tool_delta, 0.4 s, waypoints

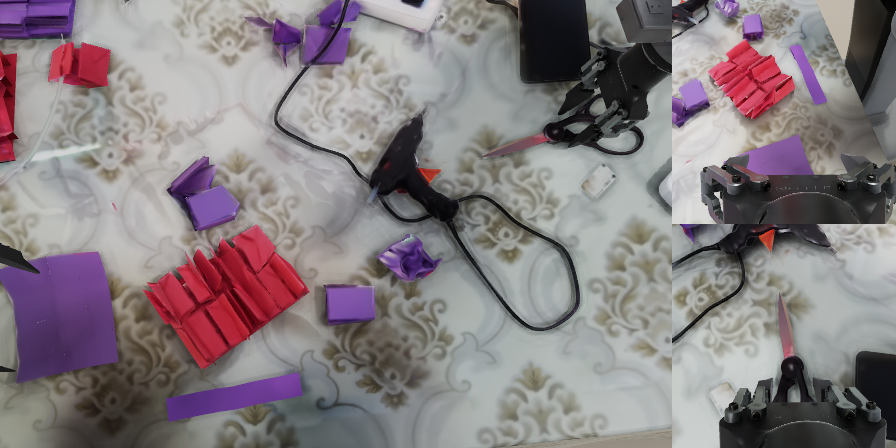R 290 906 444, -33 94 -7, -18 1 98, 43. L -311 798 176, 50 86 -6, -11 0 -99, 100. Camera 925, 0 94 33, 100 0 0

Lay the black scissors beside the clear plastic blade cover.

R500499491500500500504 L500500500500500500501
